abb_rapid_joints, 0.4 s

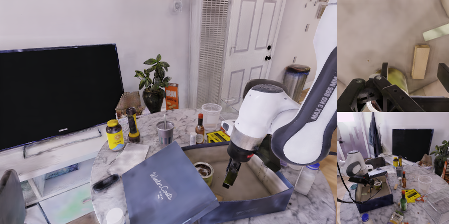R joints 18 20 0 -148 -2 179 1, 446 154 96, 15 6 -99, -32 95 1, 70. Camera 265 607 583, 65 -62 -44, -70 -72 -2
MoveAbsJ [18.0,20.5,0.3,-148.2,-1.7,179.2,0.5], vmax, fine, tool0;
g_MoveTo 70.2;

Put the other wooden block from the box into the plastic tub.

MoveAbsJ [22.9,23.9,-2.3,-145.4,-1.9,180.8,3.2], vmax, fine, tool0;
g_MoveTo 70.5;
